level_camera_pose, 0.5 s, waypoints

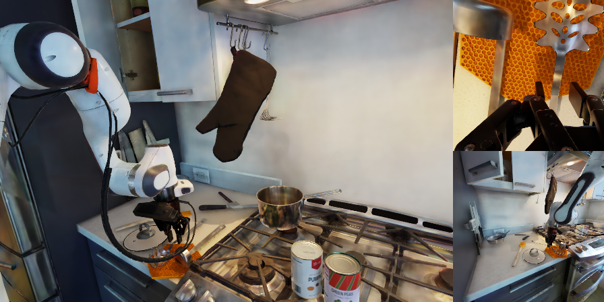R -222 515 809, 2 100 7, -93 -1 37, 34. Camera 564, -2 26 97, 100 8 0
R444629452502600507407499537034

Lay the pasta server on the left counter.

R445630453503600506408500538034
